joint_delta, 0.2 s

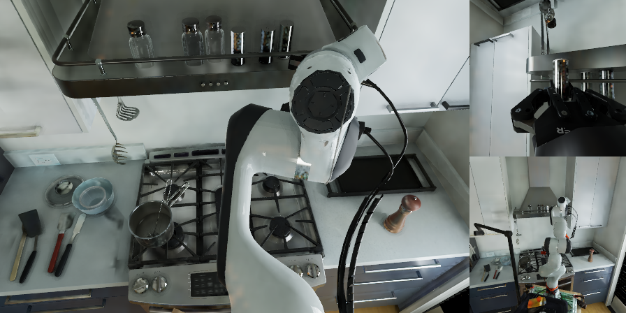R joints 23 -33 -16 -101 -11 138 2, 538 -5 846, 92 8 -39, -9 100 1, 32. Camera -58 -45 1196, 60 25 -76, 38 -93 -1

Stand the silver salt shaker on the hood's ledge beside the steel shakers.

R506617489706513418502468
